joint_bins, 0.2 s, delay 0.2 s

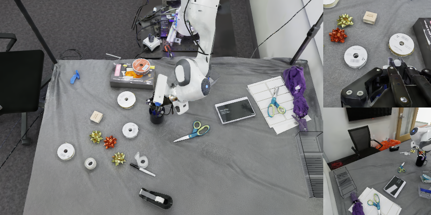R joints 11 31 -20 -108 -43 123 -60, 580 -226 180, -16 -69 -70, -98 18 5, 14. Camera 1208 -183 1381, -45 1 -90, 0 100 1

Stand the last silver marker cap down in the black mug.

127 128 129 129 129 127 128 93
